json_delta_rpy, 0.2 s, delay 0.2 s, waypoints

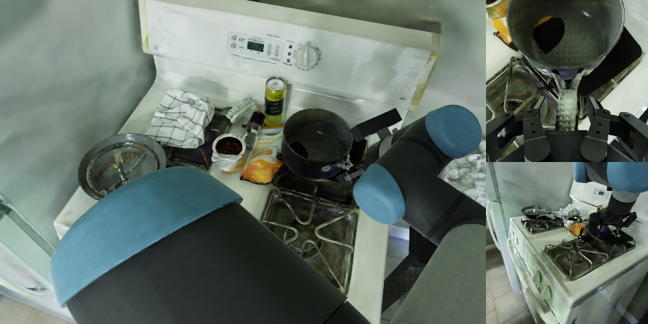R 646 -91 140, 29 30 -91, 72 -69 0, 50. Camera 147 -2 778, 57 19 -80, 31 -95 0

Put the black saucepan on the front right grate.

{"arm": {"position": {"x": 0.2, "y": -0.4, "z": -0.7}, "rotation": {"roll": 0.0, "pitch": 0.1, "yaw": 0.1}, "grip": 0.00}}
